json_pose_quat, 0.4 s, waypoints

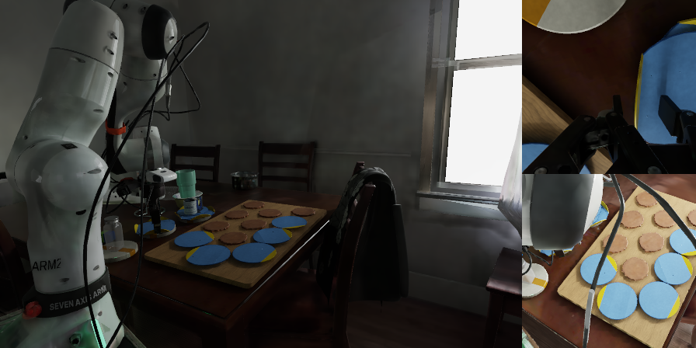R 342 365 40, 0 -1 -100, 45 89 -1, 42. Camera -123 -622 437, 69 69 -21, 70 -71 -4
{"arm": {"position": [0.342, 0.365, 0.040], "rotation": [0.000, -0.232, -0.973, 0.005], "gripper": 0.042}}

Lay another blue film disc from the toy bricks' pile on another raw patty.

{"arm": {"position": [0.338, 0.366, 0.038], "rotation": [0.004, -0.234, -0.972, 0.003], "gripper": 0.041}}
